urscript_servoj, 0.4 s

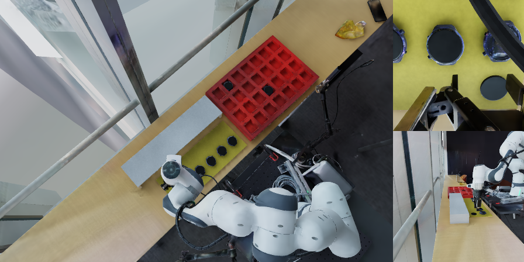R joints 61 41 -30 -111 34 145 8, 523 322 40, 1 2 -100, -2 100 2, 64. Camera 341 362 1466, 20 -19 -96, -67 -74 1
servoj([1.0731, 0.7074, -0.5239, -1.9417, 0.5967, 2.5371, 0.1367])
rq_move(69)

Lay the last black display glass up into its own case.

servoj([1.0702, 0.7819, -0.5371, -1.8114, 0.5745, 2.4601, 0.2049])
